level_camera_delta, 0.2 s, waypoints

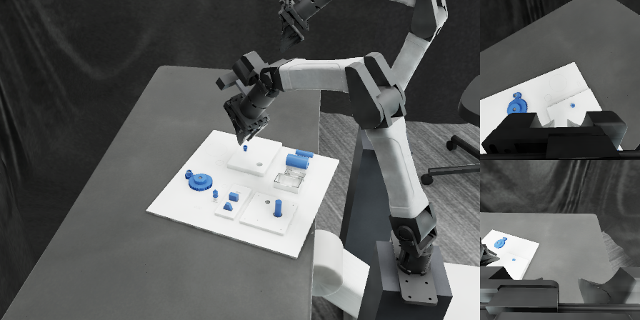R 130 600 1353, -74 67 5, 10 4 99, 74. L 13 740 1060, -41 82 39, 71 2 70, 26. Camera 829, 0 61 80, 100 0 0

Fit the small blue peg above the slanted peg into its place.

R500500499501500500500 L515514531497503494504
